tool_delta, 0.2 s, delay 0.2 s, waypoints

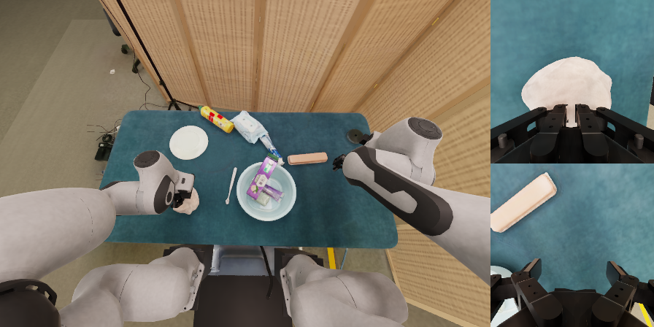R 393 663 215, 0 100 -1, 87 0 -50, 84. L -277 775 142, 0 99 -16, -5 -16 -99, 7. Camera 846, -1 93 37, 100 1 0

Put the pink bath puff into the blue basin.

R500500500500500500501 L500504479501500500493
